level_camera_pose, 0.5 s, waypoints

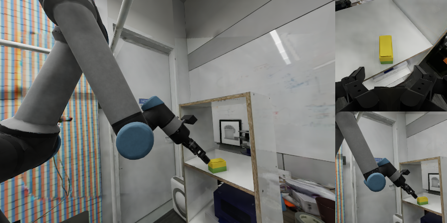R 122 172 437, 63 76 13, 20 1 -98, 85. Camera 244, 0 -4 100, 100 6 0
R531543359563576513520501402085

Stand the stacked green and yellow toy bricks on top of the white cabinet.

R547554365562577515523501403058
